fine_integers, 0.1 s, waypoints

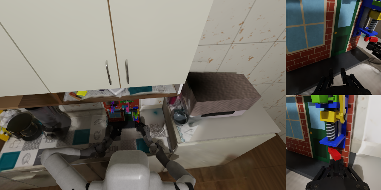R 551 -19 83, 88 47 1, 47 -88 0, 13. L 503 139 80, 86 -43 -27, -40 -90 16, 18. Camera -78 -32 1231, 63 -2 -77, -1 -100 2
55093,-1858,8253,-19387,-4804,-19558,1261,50318,13943,7973,22241,-3298,16174,1797

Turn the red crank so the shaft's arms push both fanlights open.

54032,42,8251,-19310,-4977,-19375,606,50311,13922,7967,22240,-3295,16191,1762
